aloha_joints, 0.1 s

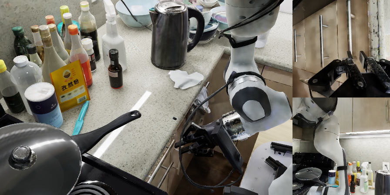R joints -16 28 -12 -162 127 116 -75, 339 -42 -46, 70 37 -61, 66 -1 75, 23. Camera 166 477 669, 37 -64 -68, -86 -50 0
[-0.286, 0.490, -0.211, -2.830, 2.222, 2.032, -1.315, 0.27]

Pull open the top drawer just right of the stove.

[-0.299, 0.644, -0.195, -2.782, 2.301, 1.873, -1.452, 0.27]
